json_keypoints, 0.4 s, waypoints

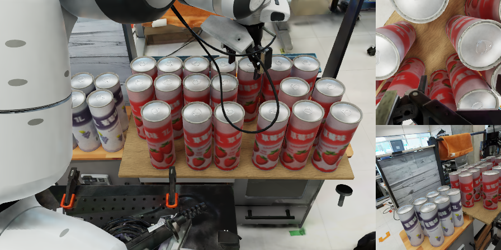R 588 -301 323, 3 -1 -100, 72 70 2, 88. Camera -131 -209 908, 66 6 -75, 5 -100 -4
{"arm": {"points": [584.0, -300.1, 443.1, 549.1, -339.0, 322.2, 627.0, -263.6, 324.1]}}

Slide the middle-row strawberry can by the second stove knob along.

{"arm": {"points": [584.5, -388.5, 410.4, 546.0, -426.8, 290.4, 621.9, -348.9, 290.5]}}
